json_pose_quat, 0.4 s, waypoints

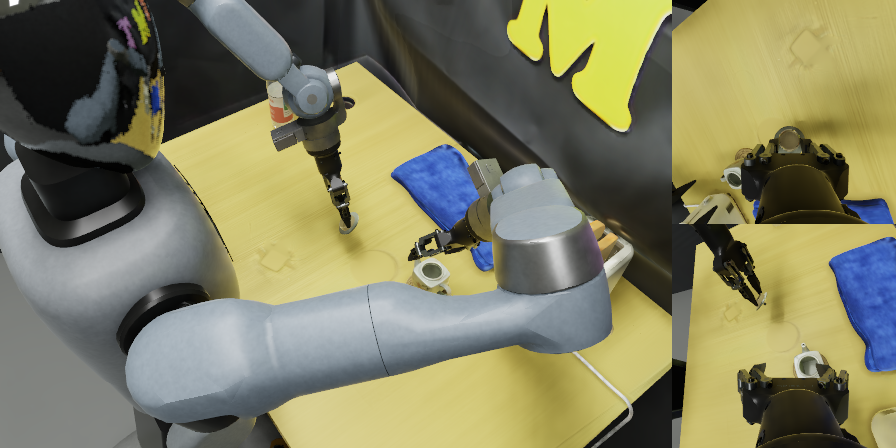R 494 -55 144, -14 45 -88, 94 -21 -26, 83. L 439 140 103, 7 -33 -94, 36 89 -29, 36. Camera -30 -500 1026, 37 53 -76, 82 -57 -1
{"right": {"position": [0.494, -0.055, 0.144], "rotation": [0.229, -0.772, -0.587, -0.081], "gripper": 0.083}, "left": {"position": [0.439, 0.140, 0.103], "rotation": [0.063, 0.173, 0.970, -0.160], "gripper": 0.036}}

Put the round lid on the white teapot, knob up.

{"right": {"position": [0.478, -0.053, 0.166], "rotation": [0.329, -0.812, -0.477, -0.067], "gripper": 0.080}, "left": {"position": [0.435, 0.097, 0.135], "rotation": [0.158, 0.205, 0.927, -0.272], "gripper": 0.000}}
